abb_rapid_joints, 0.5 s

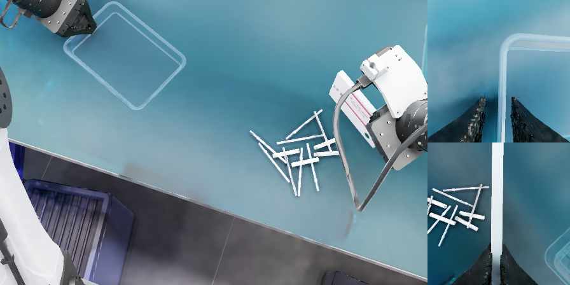R joints -1 97 71 -48 -16 -52, 365 -137 103, 27 27 -92, 79 -61 5, 7. L joints 30 129 99 -56 23 49, 414 342 22, 23 -32 -92, -37 -90 22, 26. Camera 97 7 699, 27 10 -96, 33 -94 0
T_ROB_R: MoveAbsJ [-0.9,96.9,71.3,-48.0,-16.3,-52.0], vmax, fine, tool0;
T_ROB_R: g_MoveTo 7.0;
T_ROB_L: MoveAbsJ [29.8,129.2,98.6,-56.2,23.3,49.2], vmax, fine, tool0;
T_ROB_L: g_MoveTo 26.4;

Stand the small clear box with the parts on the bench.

T_ROB_R: MoveAbsJ [-0.9,96.9,71.3,-48.0,-16.4,-52.0], vmax, fine, tool0;
T_ROB_R: g_MoveTo 0.0;
T_ROB_L: MoveAbsJ [29.6,129.6,98.4,-56.2,23.3,48.5], vmax, fine, tool0;
T_ROB_L: g_MoveTo 22.8;
